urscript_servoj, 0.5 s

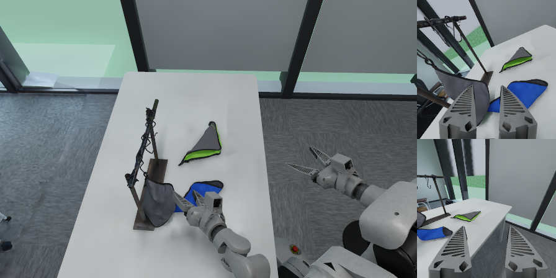R joints -129 4 8 -164 5 -18 6, 337 -264 217, 93 -1 -37, -1 -100 0, 119. L joints 80 16 21 -146 31 54 -4, 493 163 141, 90 -2 -43, -25 -84 -48, 75. Camera 53 363 1107, 50 -35 -79, -57 -82 0
servoj([-2.2429, 0.0672, 0.1483, -2.8659, 0.0912, -0.3064, 0.0997]) # right
rq_move(2) # right
servoj([1.3963, 0.2737, 0.3600, -2.5419, 0.5350, 0.9366, -0.0649]) # left
rq_move(95) # left

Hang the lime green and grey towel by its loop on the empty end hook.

servoj([0.6546, 0.3899, 0.6522, -2.1239, 0.5484, 1.2785, -0.4924]) # left
rq_move(170) # left
